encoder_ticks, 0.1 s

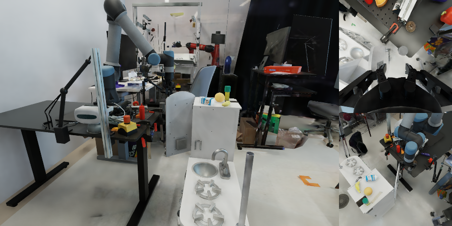R joints -166 -80 131 -141 -90 156, 377 230 695, 0 0 -100, -62 79 0, 58. Camera 642 -1108 974, -18 93 -31, 98 19 0
157,1142,3539,438,1023,3818,58

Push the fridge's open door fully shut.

134,1138,3541,440,1023,3758,58
